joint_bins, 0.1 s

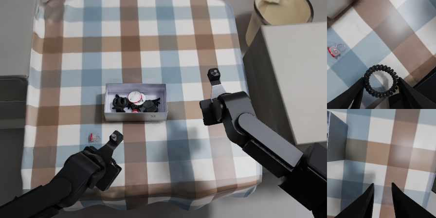R joints -60 34 70 -83 -65 -35 71, 551 -197 107, 30 5 -95, 17 -98 0, 28. L joints 48 -35 -73 103 56 23 -69, 425 102 60, 26 -22 -94, -65 -76 0, 53. Camera 224 24 916, 39 -10 -92, -8 -99 7

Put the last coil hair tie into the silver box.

128 128 128 128 128 128 128 74 129 130 128 127 128 129 127 32
